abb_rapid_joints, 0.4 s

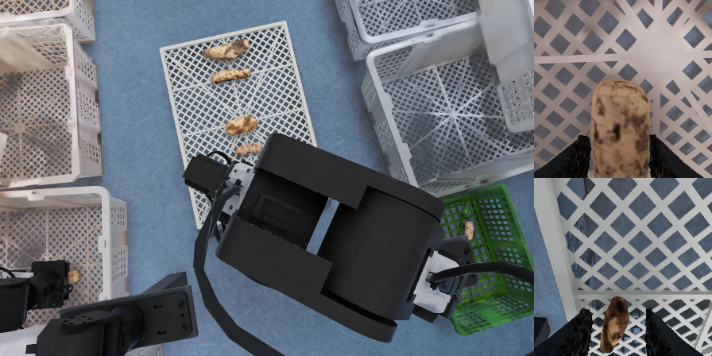R joints 55 127 51 -19 3 -37, 167 -14 169, 0 -12 -99, 100 3 0, 35. L joints 77 160 48 33 -2 -4, 62 500 26, 2 18 -98, 99 -15 0, 38. Camera 143 -17 862, 9 -2 -100, -17 -98 1
T_ROB_R: MoveAbsJ [55.0,127.4,51.0,-18.6,3.2,-36.9], vmax, fine, tool0;
T_ROB_R: g_MoveTo 34.8;
T_ROB_L: MoveAbsJ [76.7,160.4,48.4,33.0,-1.8,-4.3], vmax, fine, tool0;
T_ROB_L: g_MoveTo 38.3;

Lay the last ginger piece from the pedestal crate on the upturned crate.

T_ROB_R: MoveAbsJ [54.9,125.4,50.8,-19.5,3.4,-36.9], vmax, fine, tool0;
T_ROB_R: g_MoveTo 35.2;
T_ROB_L: MoveAbsJ [77.0,159.0,47.2,33.7,-1.5,-3.7], vmax, fine, tool0;
T_ROB_L: g_MoveTo 0.0;
